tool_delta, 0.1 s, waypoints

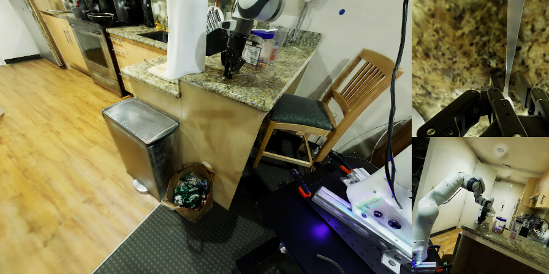R 122 295 759, -14 98 -10, 58 0 -81, 27. Camera 310, 5 67 74, 100 -7 0

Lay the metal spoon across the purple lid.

R500501499500500500473
